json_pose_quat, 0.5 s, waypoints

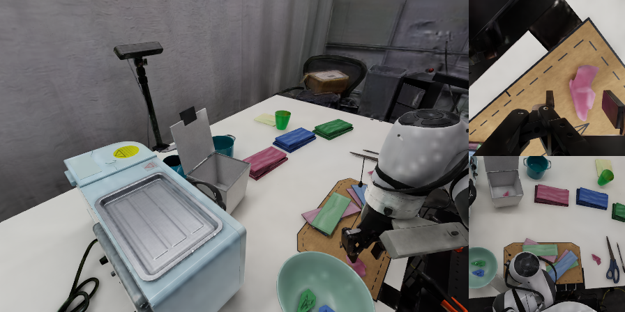R 330 148 39, -2 0 -100, 66 75 -1, 55. Camera 347 580 523, 55 -63 -55, -76 -65 0
{"arm": {"position": [0.330, 0.148, 0.039], "rotation": [0.008, -0.354, -0.935, 0.004], "gripper": 0.055}}

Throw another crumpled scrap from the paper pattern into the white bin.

{"arm": {"position": [0.337, 0.150, 0.014], "rotation": [-0.001, -0.347, -0.938, 0.001]}}
